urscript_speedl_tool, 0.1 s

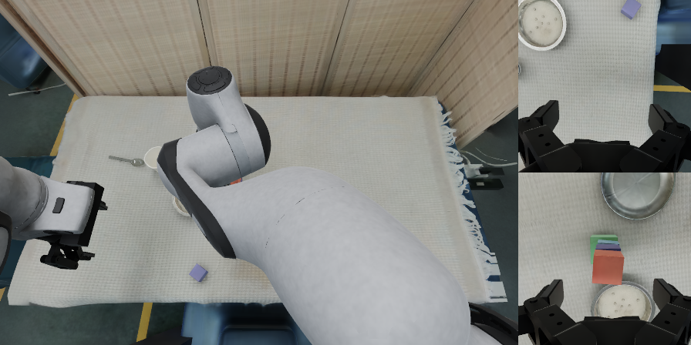R -79 657 299, 0 100 -1, -16 -1 -99, 85. L -322 540 115, 1 100 2, -5 2 -100, 85. Camera 858, 0 91 40, 100 0 0

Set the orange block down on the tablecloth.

speedl(in_tool([0.002, -0.003, 0.005, 0.00, 0.00, 0.00]), a=5) # right
rq_move(0) # right
speedl(in_tool([0.000, 0.000, 0.000, 0.00, 0.00, 0.00]), a=5) # left
rq_move(0) # left
